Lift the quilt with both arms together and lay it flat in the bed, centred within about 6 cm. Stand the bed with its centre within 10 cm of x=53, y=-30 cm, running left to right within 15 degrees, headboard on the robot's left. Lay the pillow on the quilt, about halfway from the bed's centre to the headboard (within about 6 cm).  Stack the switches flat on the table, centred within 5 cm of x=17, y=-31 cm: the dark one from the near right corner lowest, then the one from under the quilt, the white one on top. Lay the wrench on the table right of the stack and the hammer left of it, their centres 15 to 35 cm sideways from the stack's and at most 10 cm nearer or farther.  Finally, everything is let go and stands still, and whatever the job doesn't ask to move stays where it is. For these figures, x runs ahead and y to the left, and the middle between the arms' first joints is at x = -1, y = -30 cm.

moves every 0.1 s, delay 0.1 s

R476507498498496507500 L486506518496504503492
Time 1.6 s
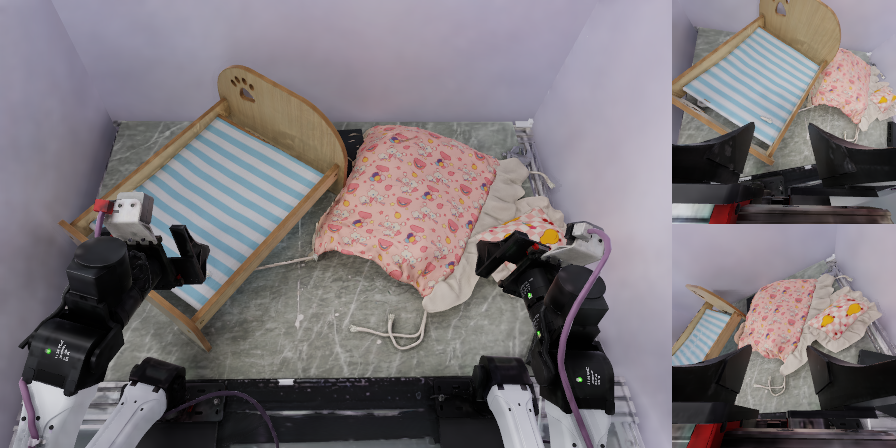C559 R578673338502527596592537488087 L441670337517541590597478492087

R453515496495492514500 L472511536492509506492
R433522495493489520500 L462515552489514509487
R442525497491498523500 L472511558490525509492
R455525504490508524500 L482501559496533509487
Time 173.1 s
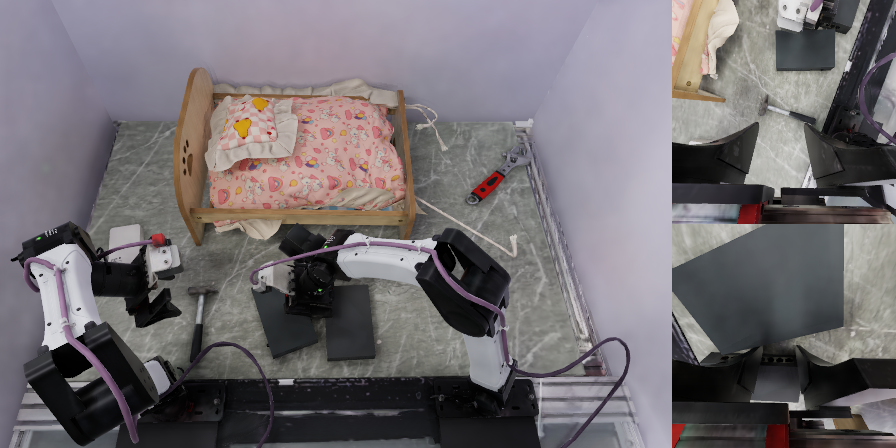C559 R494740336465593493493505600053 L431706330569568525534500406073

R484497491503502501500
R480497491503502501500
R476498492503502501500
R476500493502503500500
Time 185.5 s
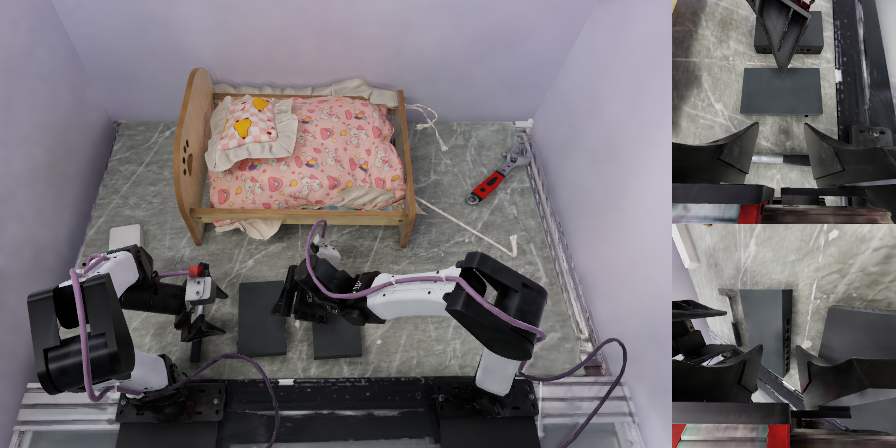C559 R480734332442573536580560505052 L451729327587549505507498400073

R505509502 L508526506504499494500
R506507501 L512517508505498494500
R507508500 L515510507504498495500
R508509500 L518503506504498496500
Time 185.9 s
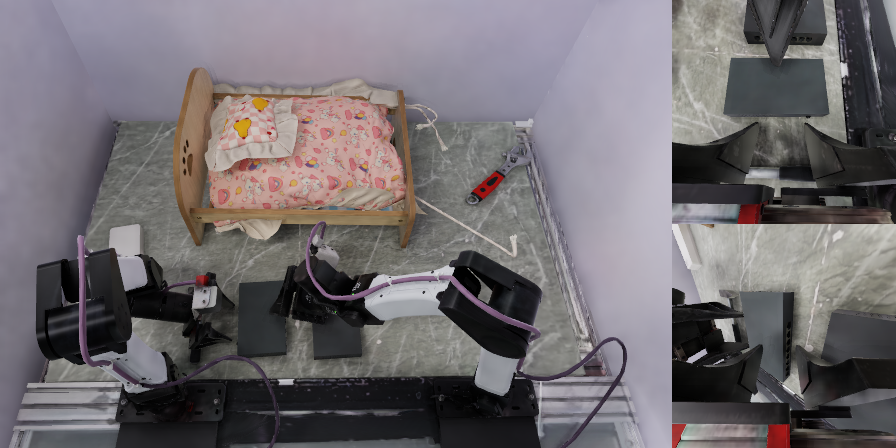C559 R479735333441572536579562506052 L453737326588546504506497400073

R509509500 L518499506502497496500
R508508499 L517497507501496496500
R505505499 L517497506500496495500
R502503498 L515497504499496495500
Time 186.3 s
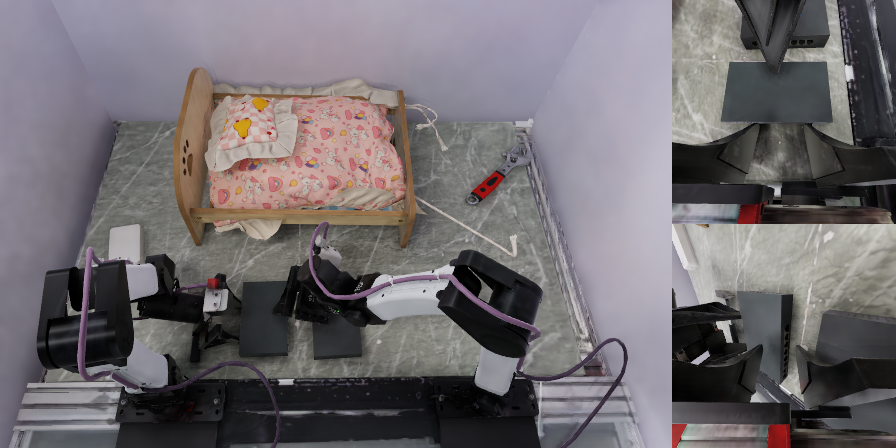C559 R480736333441572536579561506052 L457738327588547504504501400073

R499503498 L511497504499496495500
R497503498 L508497503499496495500
R494503498 L507497502499497494500
R491503498 L507497501499498494500
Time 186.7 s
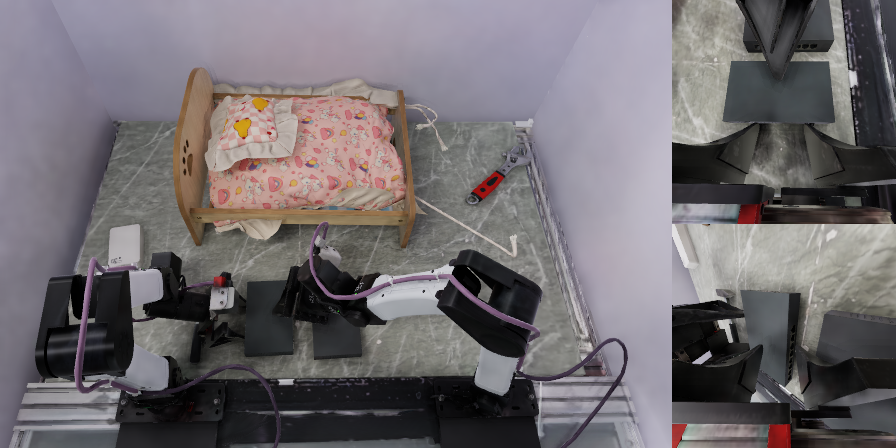C559 R480736333440572535578562506052 L459738328588548505506500400073

R491503498 L507496500500498495500
R493502498 L507496500500498495500
R494501499 L507496500500499494500
R494501499 L507496500500499494500
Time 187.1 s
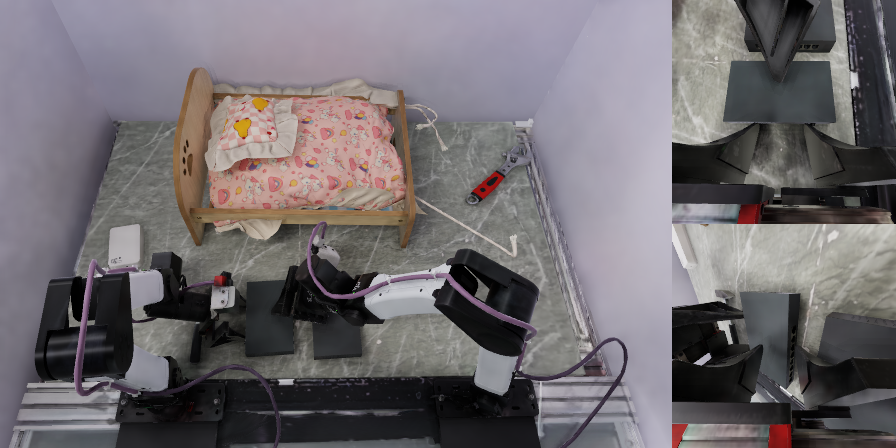C559 R480737333441573535579561506052 L459738328587548506507499400073

R494501499 L507496500500499494500
R494501499 L507496500500499494500
R494501499 L507496499500500494500
R494501499 L506496499500500495500
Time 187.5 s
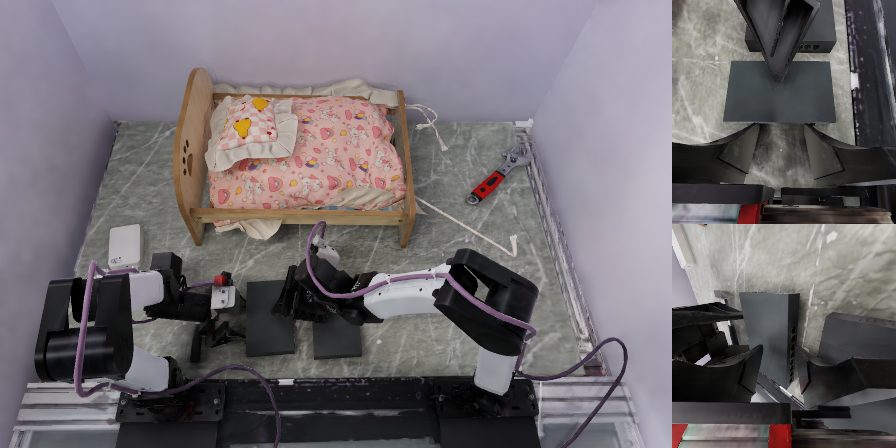C559 R480737333442573535579561506052 L459738328588548507508499400073

R494501499 L506496499500500495500
R494501499 L506496499500500495500
R494501499 L506496499500500495500
R494501499 L506496498500500495500
R494501498 L506496499500500495500
R494501499 L506496499500500495500
R490496498 L507497499500500495500
R487491498 L508497499500500495500
R484483498 L509497499500500495500
R481476497 L510496498500500495500
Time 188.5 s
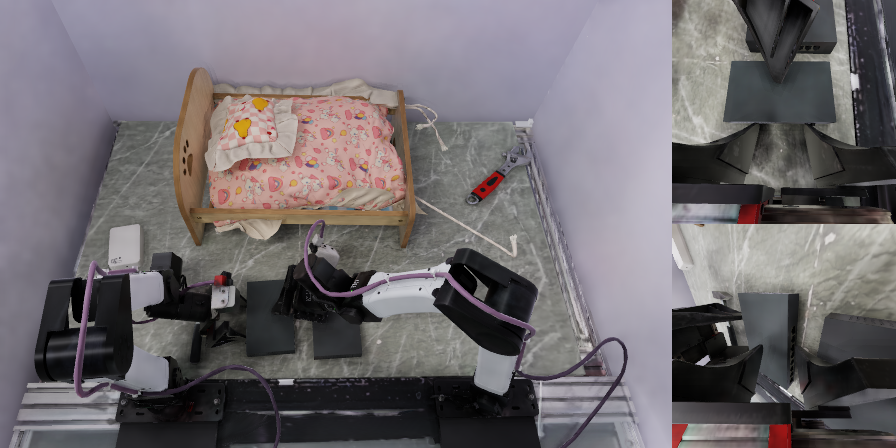C559 R480737334444575535581559505052 L460738329588547507508499400073

R477468496501500503500 L510495498500500495500
R472460495501499506500 L509494499500500496500
R469453496501499508500 L511491500500500496500
R465446497502499511500 L513488501500500496500
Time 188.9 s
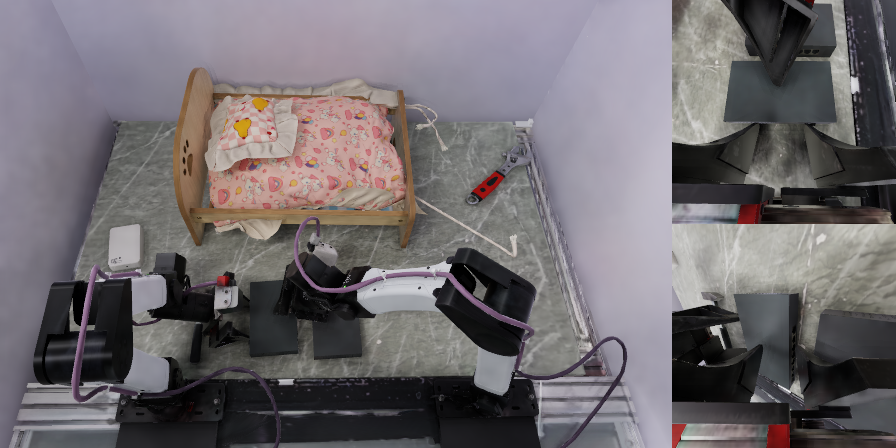C559 R481736333451580535586551503053 L462738328588547507508499400073

R462441498502499514500 L516485501500500496500
R458435499503499517500 L518483503501500496500
R456437499504498520500 L514486503501500496500
R453438500505498522500 L511488504501500495500
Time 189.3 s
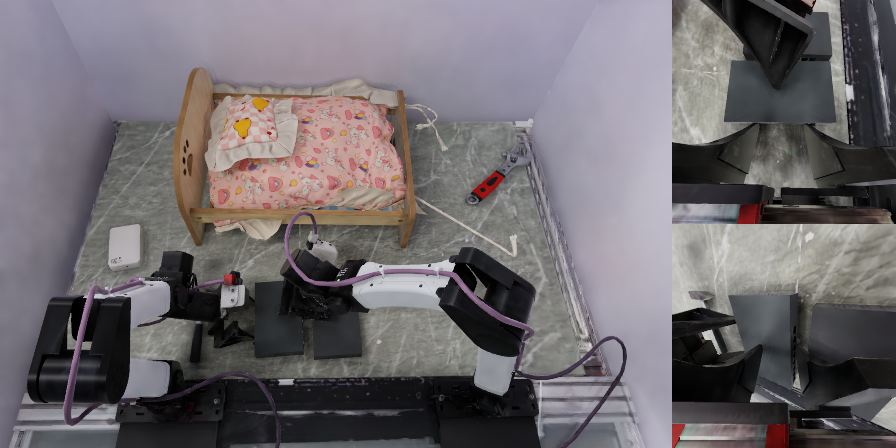C559 R484735333460585533591542501053 L465736327588548506508498400073

R450439500505498525500 L507491505502500495500
R449439500505498525500 L506492505503500495500
R449439500505498526500 L506492505504501495500
R449439500505498526500 L506492506504501495500
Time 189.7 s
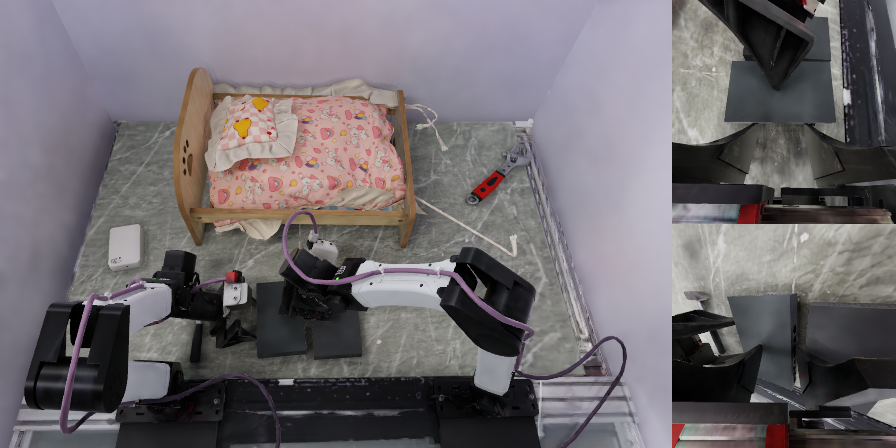C559 R484735333462586533592540501053 L465736327588548506510495401073

R449441501505498526500 L506491506505501495500
R449441501505498526500 L506491506505502495500
R449441501505498526500 L506491506505502495500
R449441501504498527500 L506491506506502495500
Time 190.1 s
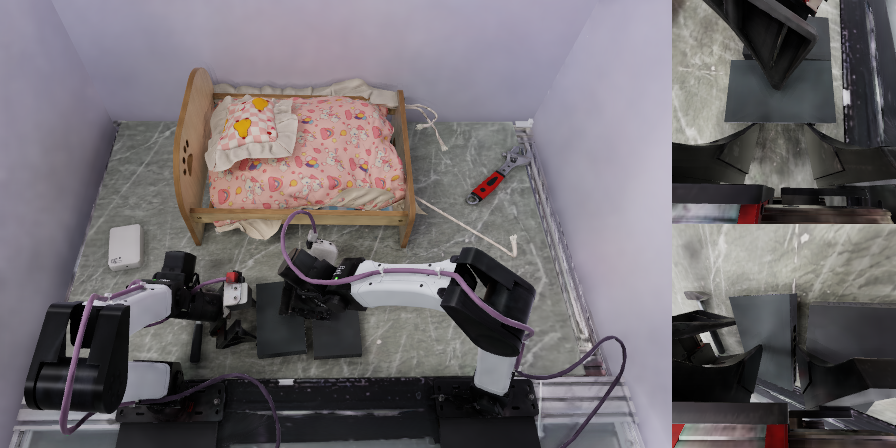C559 R484734333463586534592539501053 L465736327588548506510494401073

R449442501504498527500 L506491506505502495500
R449442501504498527500 L506491506505502495500
R449442501504497527500 L506491506505502495500
R500500500500500500500 L500500500500500500500
hold
R498498500
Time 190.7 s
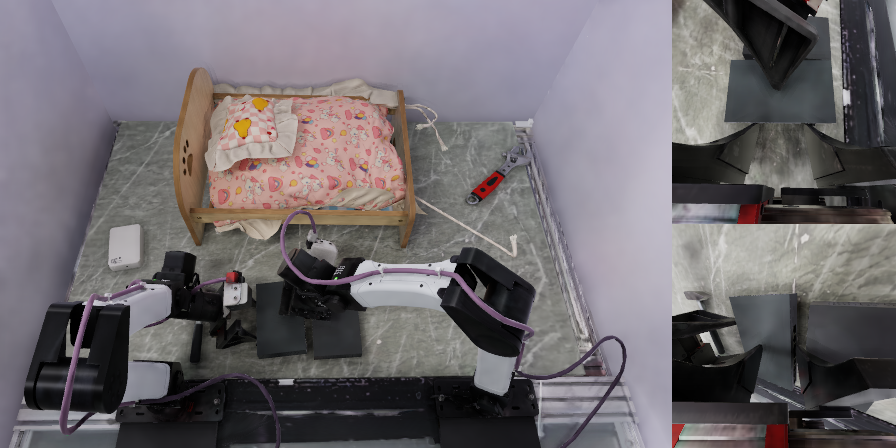C559 R485734332463587534592539501053 L465736327588548506510494401073

R497497500
R497498500
R497497500
R499496501501499506500 L496501500502500499500
R500495501502499510500 L493502500503500498500
R501495501502499511500 L493502500503500498500
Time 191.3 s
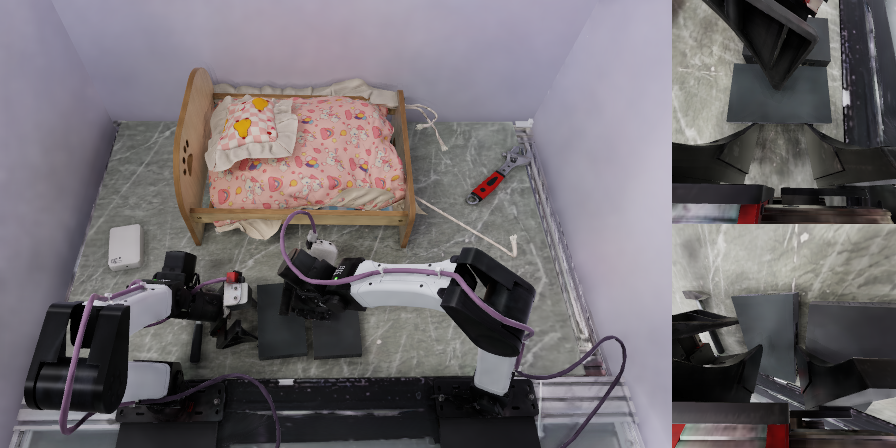C559 R485735332462586533592540502053 L465736327588547506510495401073

R502493501502499513500 L492504498503501497500
R503491502502498514500 L491506496502501498500
R504491503502498513500 L491506496502501498500
R506491504503499514500 L493505496
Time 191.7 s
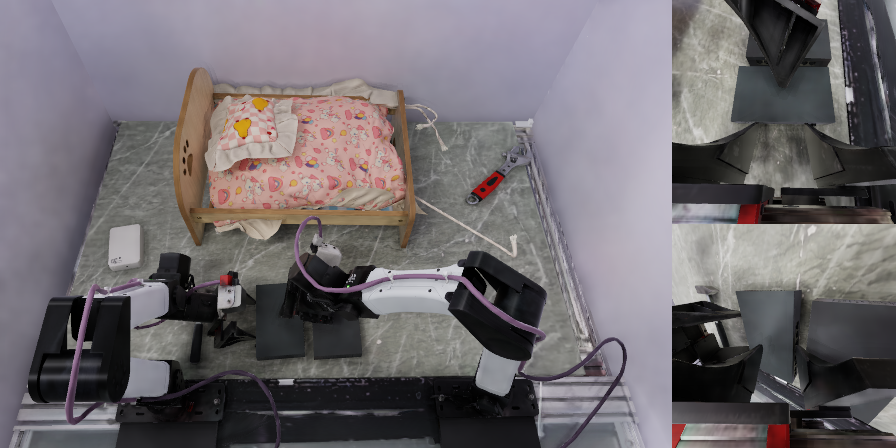C559 R484734331452581534587550504053 L464736328590544508509499400073

R507491506504499515500 L495503497
R507492506504499512500 L496503497
R506492507503500507500 L495503498
R504494507503500503500 L495503498497499502500
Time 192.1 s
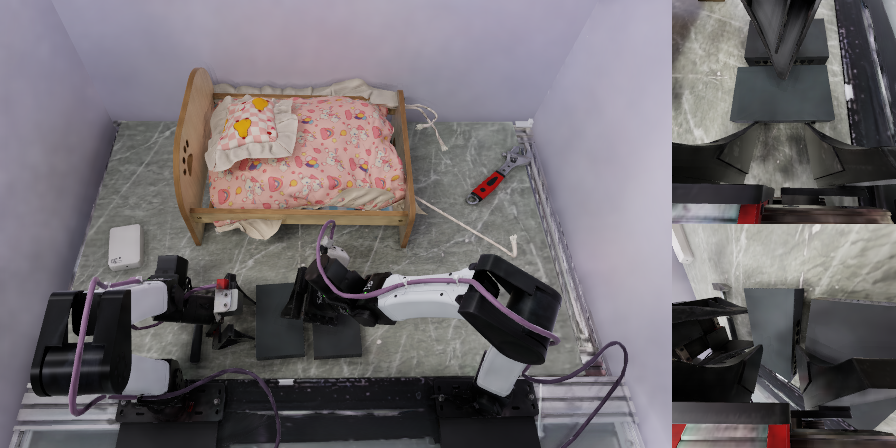C559 R485733331442574534580560506052 L464736327590542507507502400073

R506497505 L496503498497499502500
R506497505 L497502500
R507497505 L498501502
R507498505 L498501503
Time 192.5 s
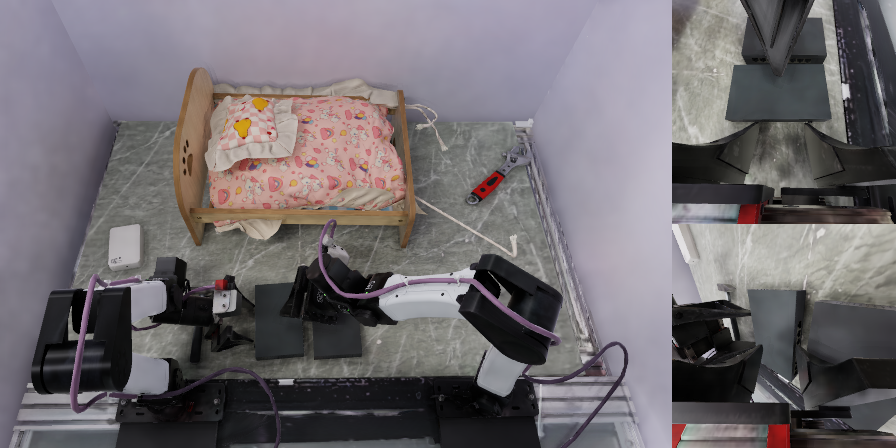C559 R484732331440573534578562507052 L463737326590542507508499400073

R506500503 L498501503
R506503501 L498502501
R505506499 L498502501
R504505499 L498502500
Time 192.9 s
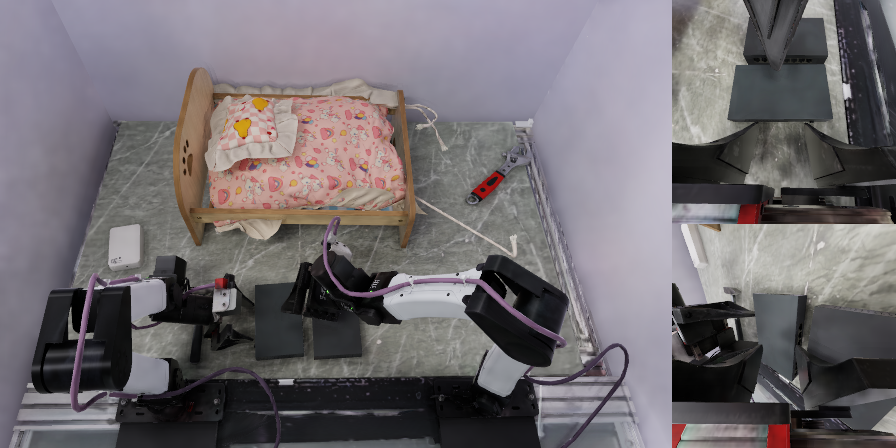C559 R485731332439571536577563508052 L463736327590542507508500400073

R503504499 L499502500
R503504499
R502504499
R502503499
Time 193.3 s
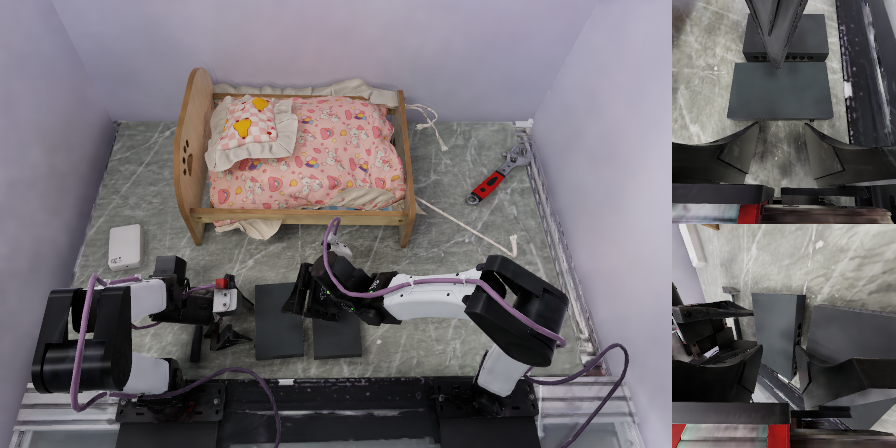C559 R485731332439571535578563508052 L463737327590544507508500400073

R502503499
R502503499
R501502500
hold
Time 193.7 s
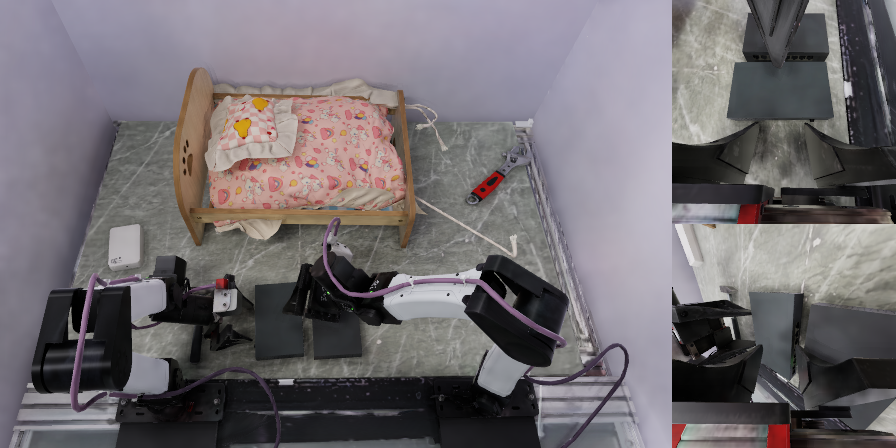C559 R486732332440572535578562507052 L463737327590544507508500400073

hold
R498503500 L501501501
R497505500 L501503501500499499500
R495508500500501499500 L503503500
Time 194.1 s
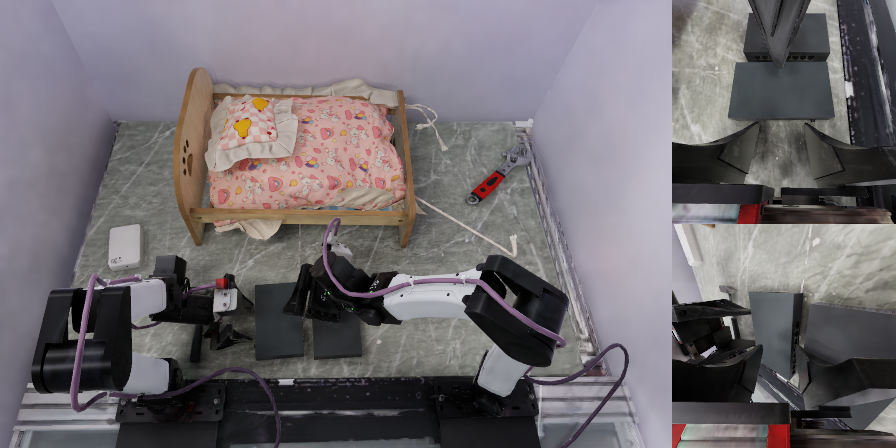C559 R486732332440572535578562507052 L463737327590544507508500400073

R494510500 L504503499
R490509500 L505503496
R488507500 L506502496
R488505501 L506502494
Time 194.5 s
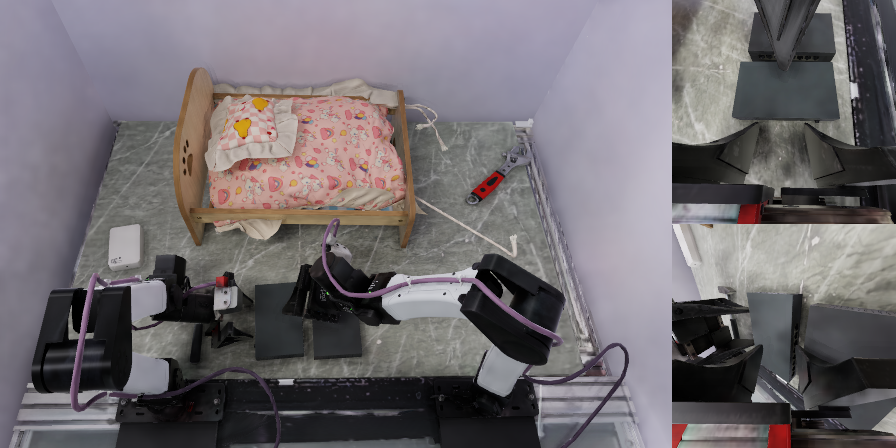C559 R485733332440572535578562507052 L463737328589544509510500401073

R487504500 L505501495
R486503500 L504501495
R485502500 L503501495
R486501500 L503501494
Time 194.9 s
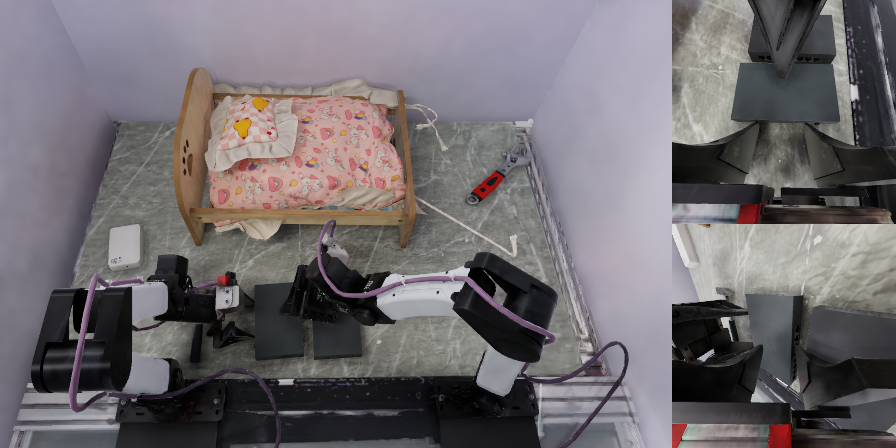C559 R484734333441573535579561506052 L463737329590543509511499401073

R488500499 L503501494
R489499499 L503500494
R489499499 L503500496
R489499498 L502500496
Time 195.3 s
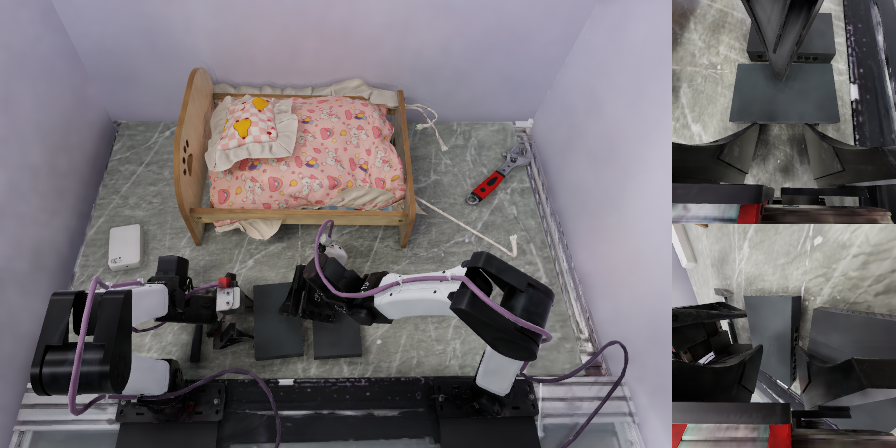C559 R484735333442573536580560506052 L463738328589544510511500401073

R489499499 L502500496
R489499499 L502499497
R490498499 L502499497
R490498498 L502499498
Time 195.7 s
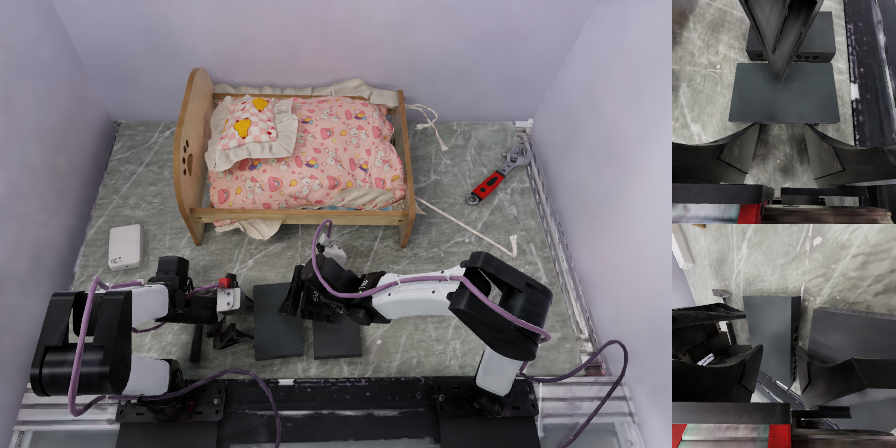C559 R483735333444574536581559506052 L463738328589544510510500401073

R490498498 L502499498
R490498499 L502499498
R490498499 L502499499
R490498498 L502499498
R490498498 L502499498
R490498499 L502499499
R490498498 L502499499
R490498498 L502499499
R490498499 L502498499
R490498499 L502498499
R482487498499500504500 L503498499
R474477497499500505500 L504497499
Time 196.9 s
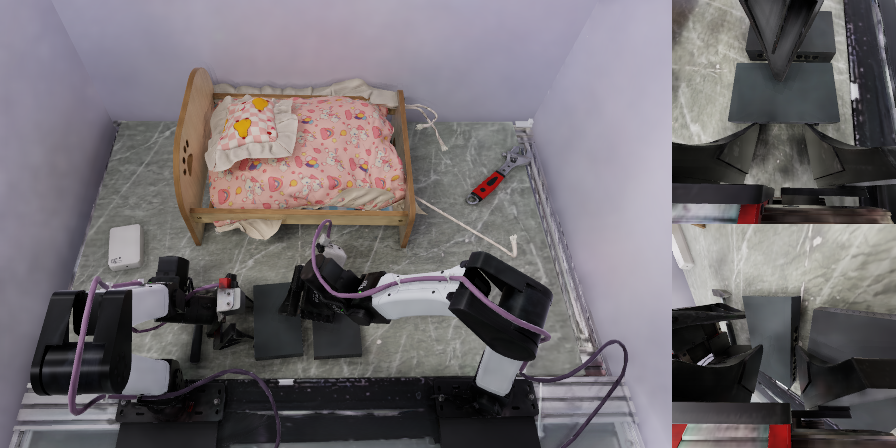C559 R484735333444574536581558506052 L463738328589544509510500401073

R467466496499499507500 L506496499
R459455496500499511500 L506495500
R457445498500499516500 L505494501
R454435500501499520500 L503493504
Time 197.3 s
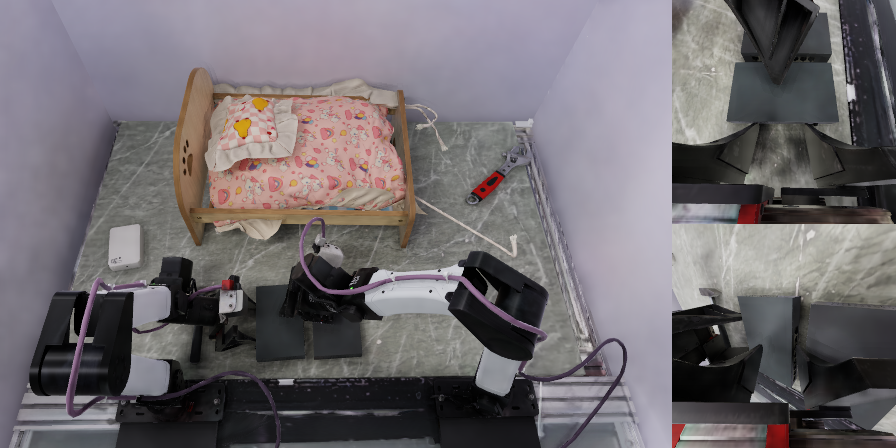C559 R484735332452581535587549504053 L465738326589544507508499400073

R453437502502499523500 L501493505
R453439503503499525500 L501494506
R453442503504499526500 L500494507
R453443503504498526500 L500494507
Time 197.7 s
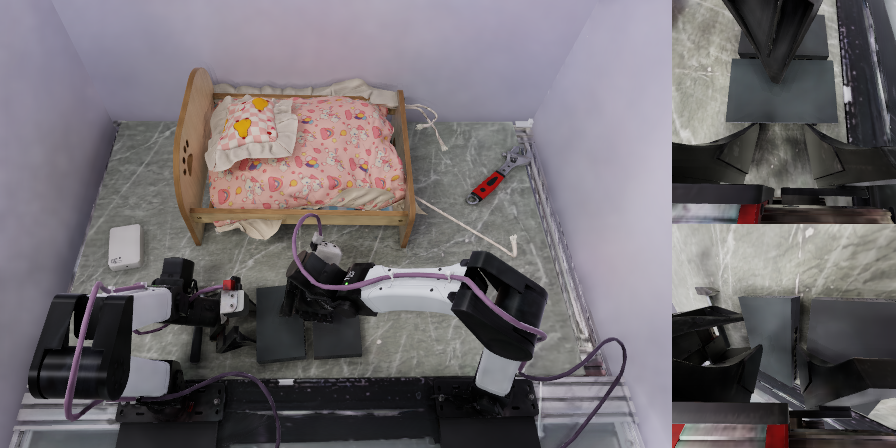C559 R485733331456583534589546502053 L465738326589544506508497400073

R453443503504498526500 L500494507
R453443503504498526500 L500494507
R454444503504498526500 L500494507503499499500
R451437502504498527500 L501494507503499499500
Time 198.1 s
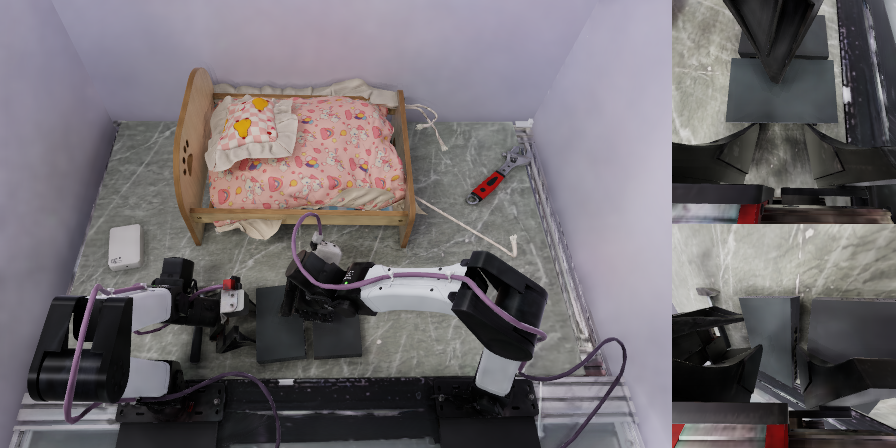C559 R484733331456583534589546502053 L465738326589545507509497400073

R451437502504498527500 L501494507503499499500
R452437502504498527500 L501494507503499498500
R452440502504497527500 L501494507503500498500
R453442501504497527500 L502494507503500498500
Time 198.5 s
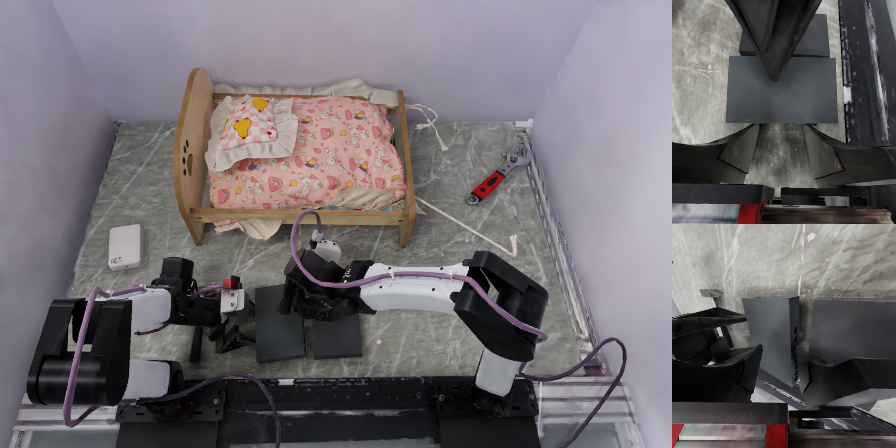C559 R484731332456583534589546501053 L465738326589546507510496401073

R453444501504497527500 L502494507503500498500
R451437501504497528500 L502493507504500498500
R450437501504497528500 L502493507504500498500
R451437501504497528500 L502493507503500498500
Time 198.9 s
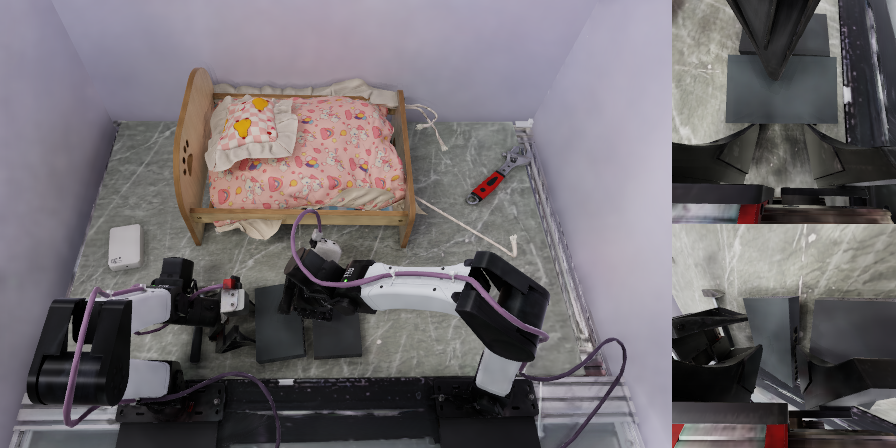C559 R484730332456583534589546501053 L465738326589546507510496401073

R452440500504497528500 L502492507503500497500
R453443500504497527500 L503492506503501497500
R455444500504497527500 L507491507503501497500
R457443500504497526500 L512489507503501497500
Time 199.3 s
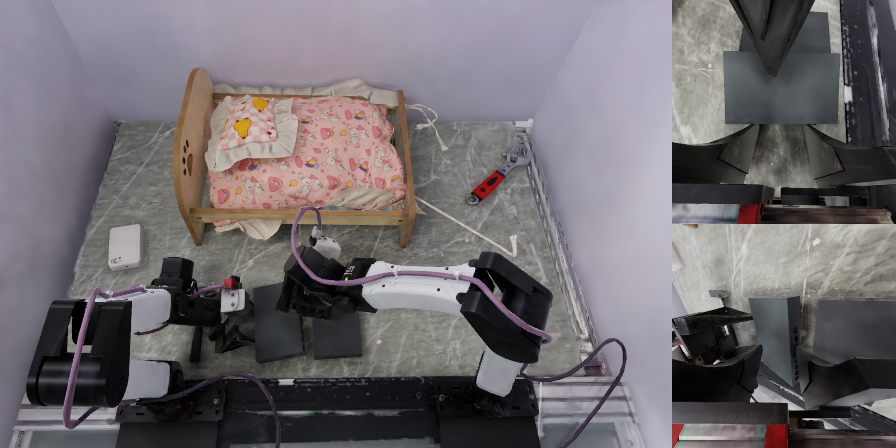C559 R483728332455582535588548501053 L465738326588546508510496401073

R462443501504497526500 L516489508503501497500
R465444501504496527500 L518489508504500496500
R467446503504496527500 L519489510504500495500
R468449504504496528500 L520490512504500495500
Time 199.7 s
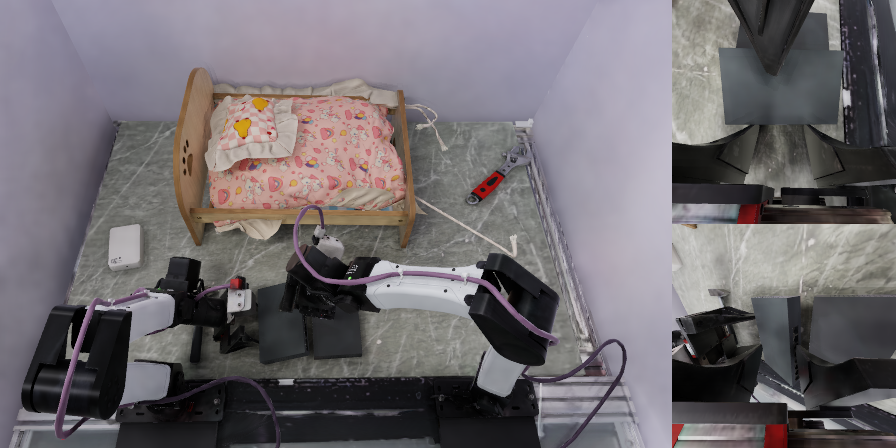C559 R485726331456583535589546501054 L467738325588548507510496401073

R470453504503496528500 L521490512504500495500
R471457504503496527500 L521490512505500495500
R472459503503495527500 L521490512505500495500
R500500500500500500500 L500500500500500500500
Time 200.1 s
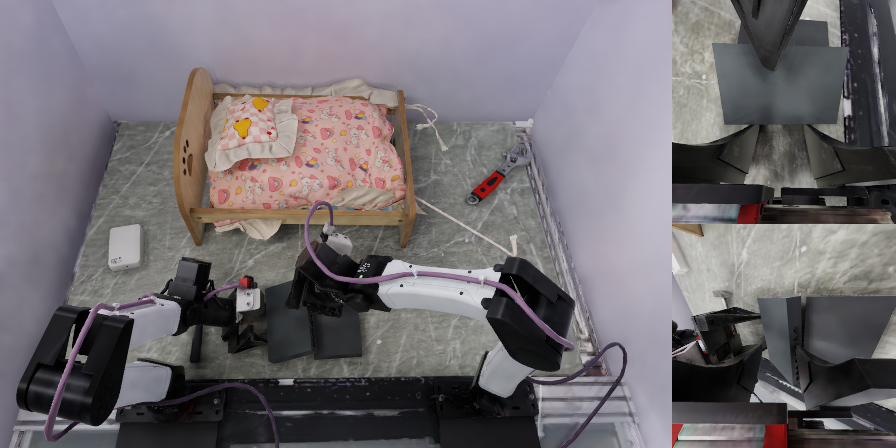C559 R488723332455582536587549500054 L471738325588547507510495401073

R500500500500500500500
R496500500 L496500500
R495500501 L496500502
R495499502 L496500504
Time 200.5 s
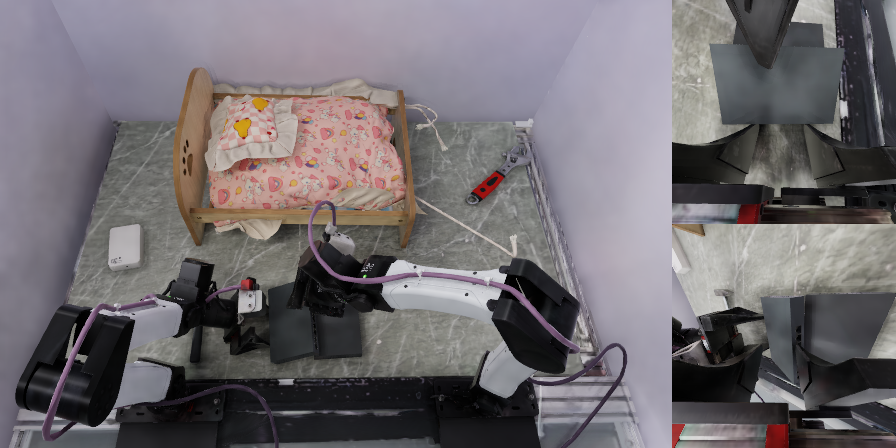C559 R489723331455582535587548500053 L472738324588547505508494401073

R495499502 L496501505
R495499502 L495501506
R495499502 L496501506
R495500502 L499499505
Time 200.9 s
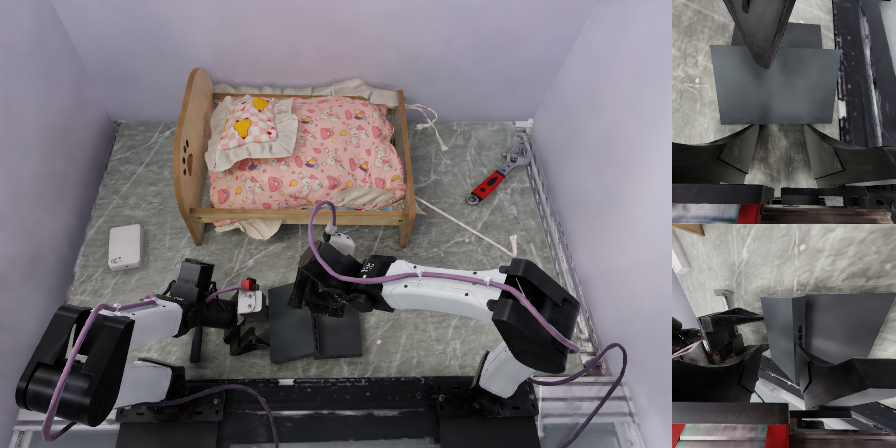C559 R489722331454582535587549500053 L472738324589546504508493401073

R497501502 L502497506
R505508500 L505495506
R510513499499500496500 L507494508502498502500
R512514499499500495500 L509496508502498502500
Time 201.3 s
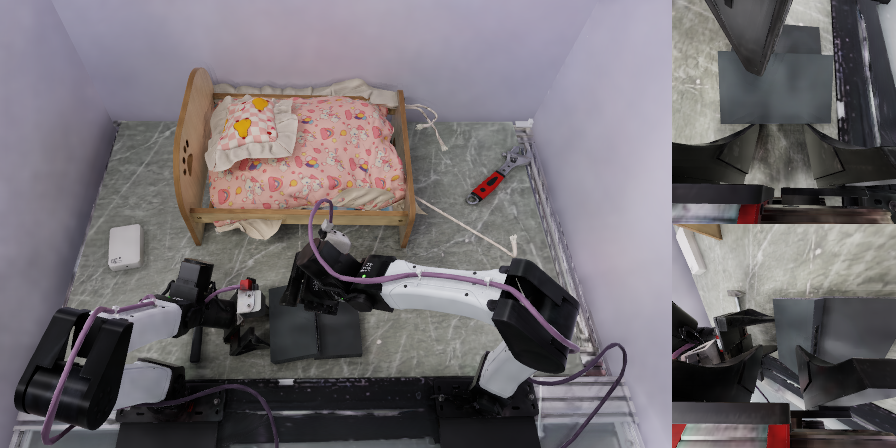C559 R486720332450578536584554501052 L473737323589546504508493401073

R515515499499500495500 L509497510502498502500
R518518498498500495500 L506498512503497502500
R522520498498500495500 L504499513504496503500
R527522497498500494500 L501500513504496503500
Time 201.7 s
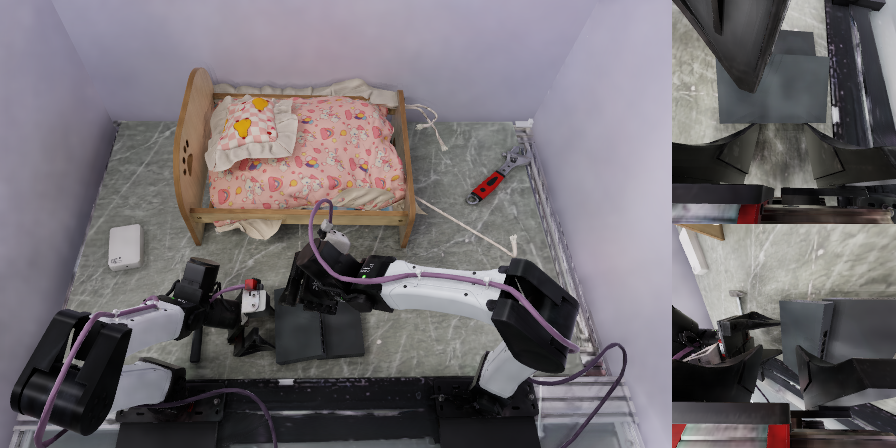C559 R485721332449578536584555502052 L475736322589545502506491401073

R531519500499500495500 L500501513505496503500
R538514503500500496500 L498502513505496503500
R543509504500500497500 L497503513505496503500
R554512503501499494486 L497504512505497503500
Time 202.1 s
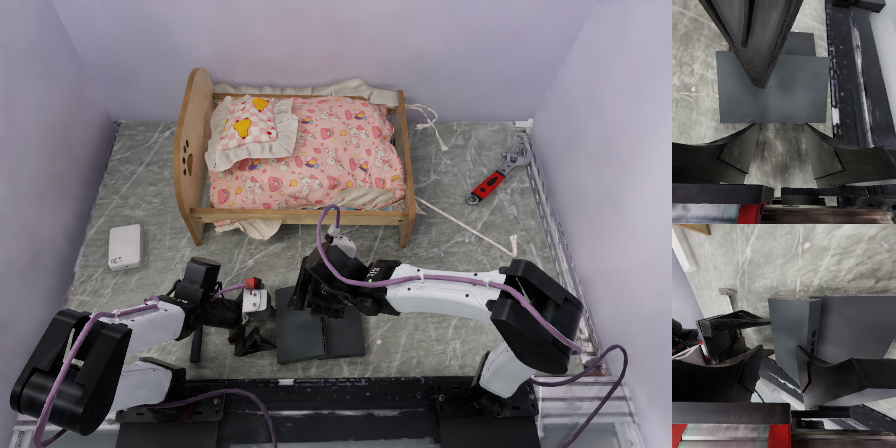C559 R490724332448578535584555501052 L476736323589545502507491401073

R562518501502498490486 L497504512504497503500
R552520497501498489490 L497504511504497503500
R551519496501497489485 L498504511504497503500
R551517495501496490485 L498503510504497503500
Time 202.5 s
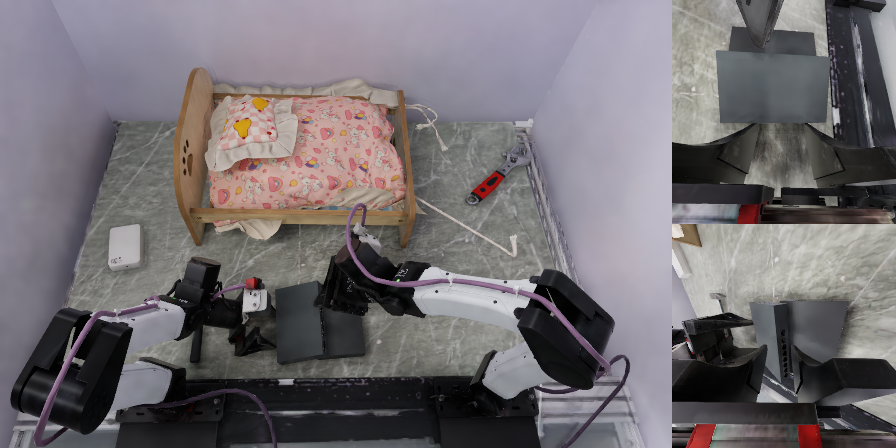C559 R502725334451578538585553501036 L476736323589545502507491401073

R547517495500496491490 L498503510504497503500
R550517495501497490485 L498503510504497503500
R547517493500496490486 L498503509503497503500
R546519491500496490490 L498503506502498502500
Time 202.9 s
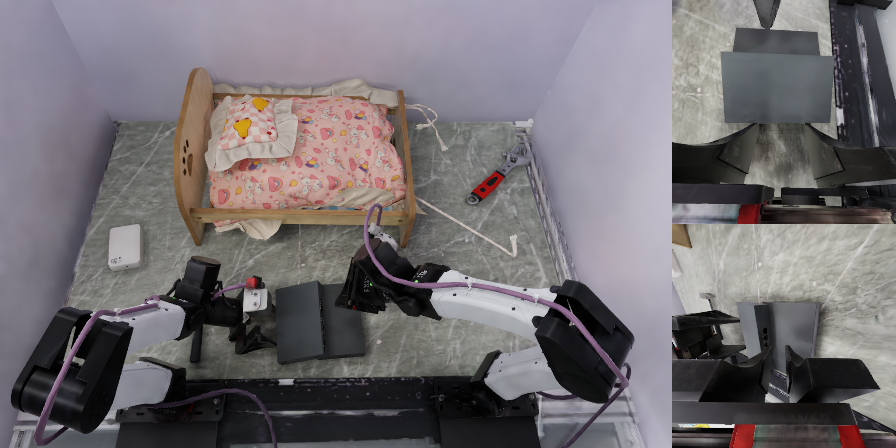C559 R511727335453579539587550504015 L476736324589546504508494400073

R543521491499496491491 L498502503
R537523491499496491491 L499501500
R534524490498496492500
R527520491498497493500 L500500498
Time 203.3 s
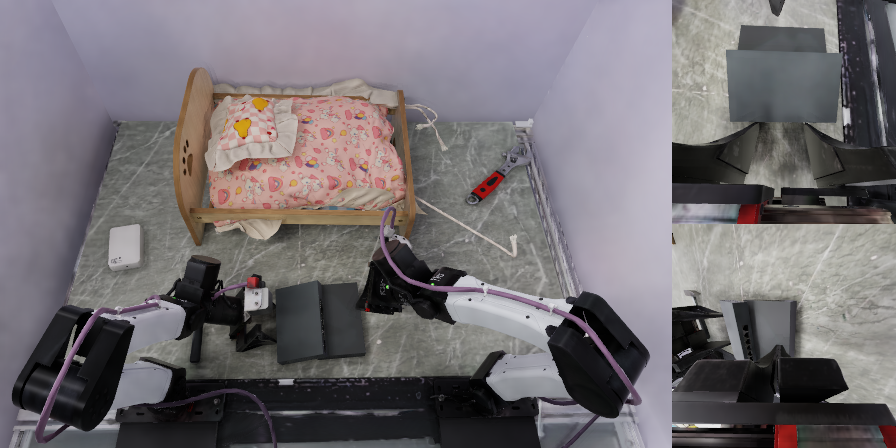C559 R519730335455580539588546507000 L475737326588547506509496400073

R519517492499498495500
R513516493499498496500
R512518493499499496500 L500500498
R512520493498499496500 L500500498
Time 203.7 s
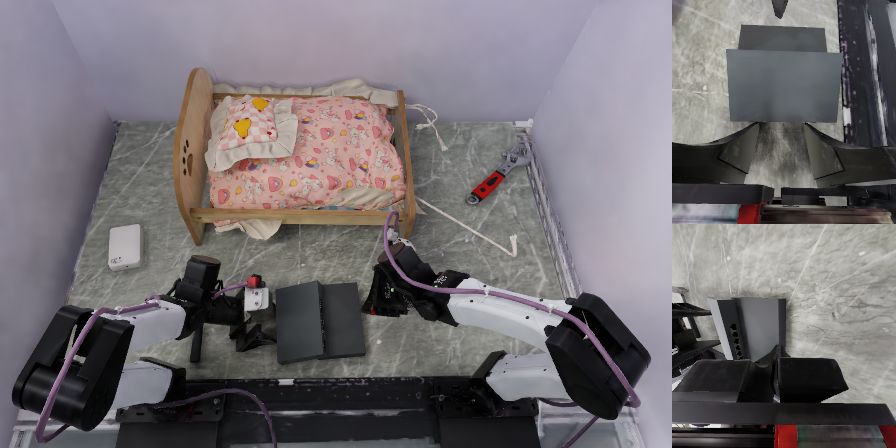C559 R522732334456581539589545508000 L475737326588547506509496400073

R512522493498499496500 L500500498
R512524492497499495500
R512522492498499495500
R512518492498499495500
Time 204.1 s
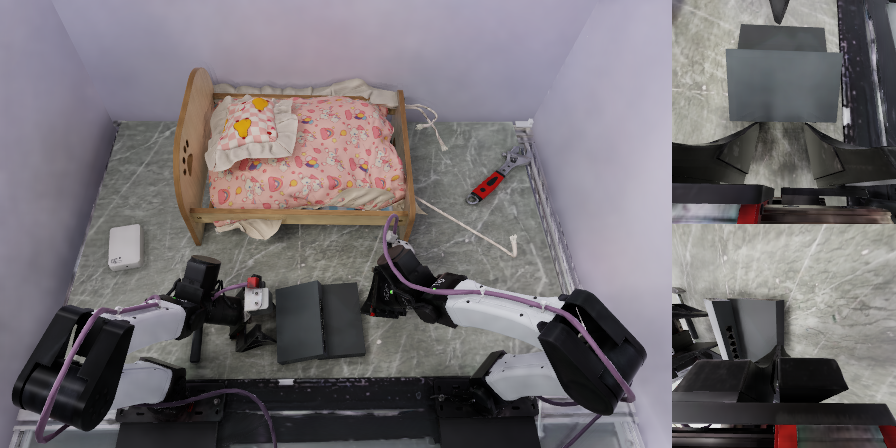C559 R522735335456581539589545508000 L475737326588547506509496401073

R513515491498499496500
R513513492498499495500
R514514491497499495500
R513513491497499495500
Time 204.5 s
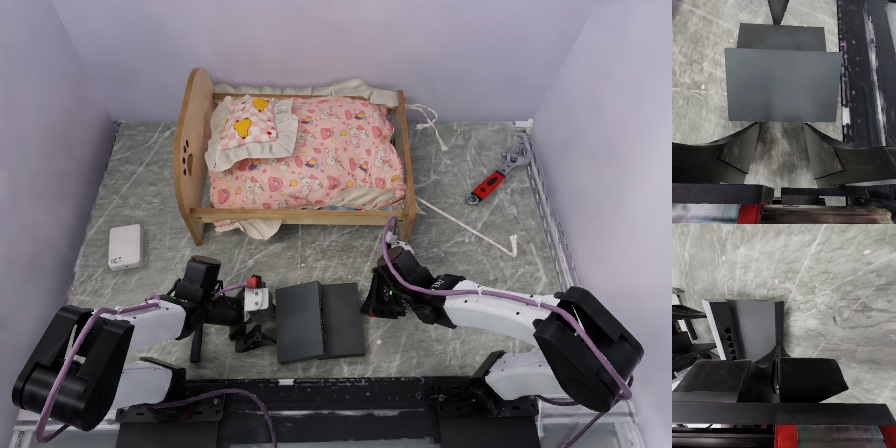C559 R522736335456580540589545508000 L475737325588547506509496401073

R513512492497500495500
R509508494498500496500
R506505497
R505503498
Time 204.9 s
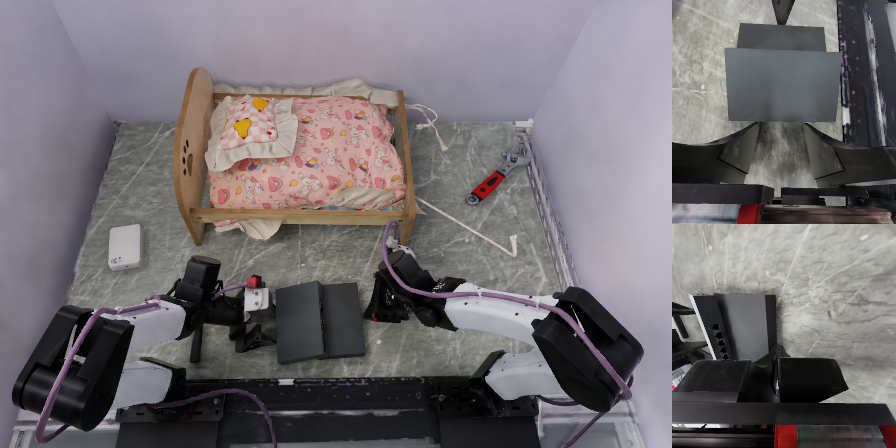C559 R524738333457582538590543509000 L475737325588547506509496401073

R504503498
R503502498
R502501500
hold
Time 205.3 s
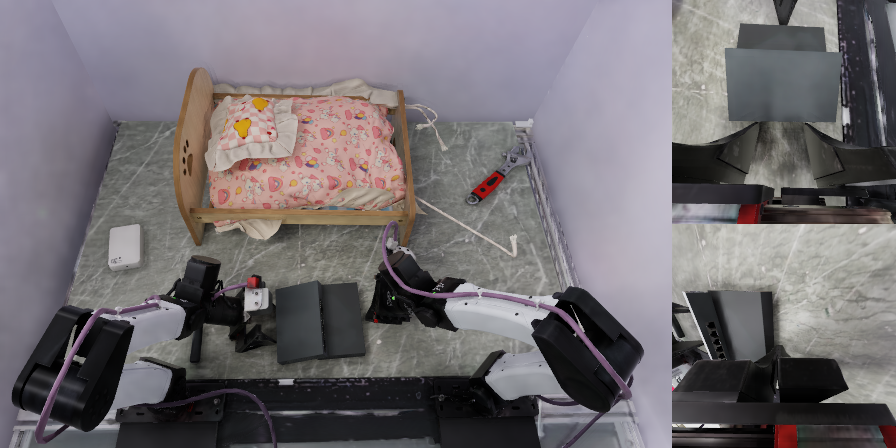C559 R524739332458583537591542508000 L475737325588547506509496401073

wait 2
R497500501
R493501501
R490501501 L506500499
R487501502500501499500 L512501499502500498500
